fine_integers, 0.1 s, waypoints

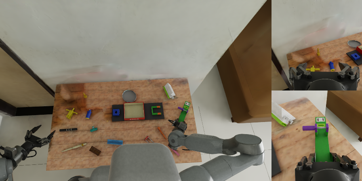R 404 -369 33, 58 -34 -74, -48 -88 2, 40. L 302 458 317, 77 -30 -56, -37 -93 -1, 89. Camera 48 -18 1272, 44 -2 -90, -4 -100 0
40416,-36856,3267,26778,-6773,10231,3996,30243,45817,31721,25900,-5042,13790,8940

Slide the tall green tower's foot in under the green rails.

40426,-34799,7165,27535,-5536,10556,0,30243,45817,31721,25900,-5042,13790,8940
